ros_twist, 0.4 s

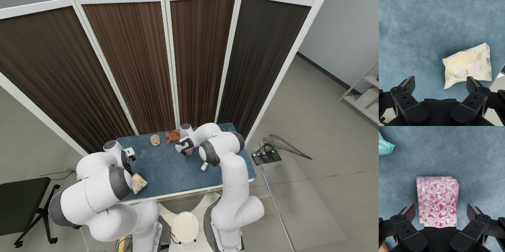R 547 -23 29, 0 0 -100, -95 31 1, 85. L 358 403 138, 2 -1 -100, -86 -50 -1, 85. Camera -124 -23 1151, 65 -3 -76, -6 -100 -1

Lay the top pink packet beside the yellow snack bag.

right_twist: {linear: {x: 0.000, y: -0.001, z: -0.001}, angular: {x: 0.00, y: 0.00, z: 0.00}}
right_gripper: {position: 0.085}
left_twist: {linear: {x: 0.002, y: 0.039, z: 0.021}, angular: {x: 0.00, y: 0.00, z: -0.17}}
left_gripper: {position: 0.085}
